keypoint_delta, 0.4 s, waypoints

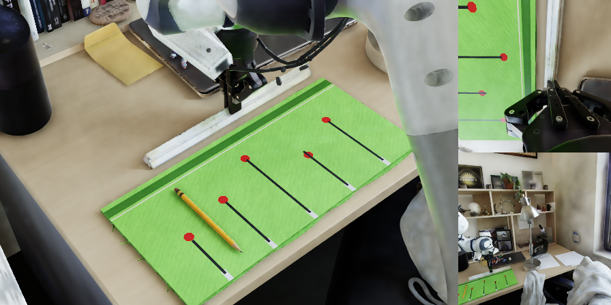R -3 676 769, 0 100 0, -65 0 76, 5. Camera 701, -1 71 70, 100 1 0

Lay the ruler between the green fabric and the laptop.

R499498500496500503503500495
